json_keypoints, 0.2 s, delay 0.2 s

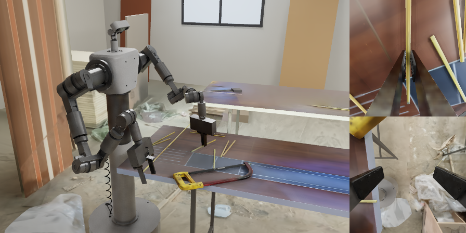R 400 -438 59, 27 -1 -96, -1 -100 1, 94. L 545 61 38, 6 12 -99, 92 -39 1, 7. Camera 984 -1680 867, -32 88 -34, 94 34 0
{"right": {"points": [367.0, -436.3, 174.8, 400.6, -381.1, 58.7, 399.0, -495.0, 60.0]}, "left": {"points": [538.2, 46.8, 156.5, 558.1, 55.7, 37.6, 532.8, 66.2, 37.4]}}

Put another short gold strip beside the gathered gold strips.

{"right": {"points": [366.9, -436.3, 174.7, 400.7, -381.4, 58.7, 399.0, -494.7, 60.0]}, "left": {"points": [510.3, 143.7, 176.1, 530.2, 144.7, 57.4, 518.4, 160.9, 57.2]}}
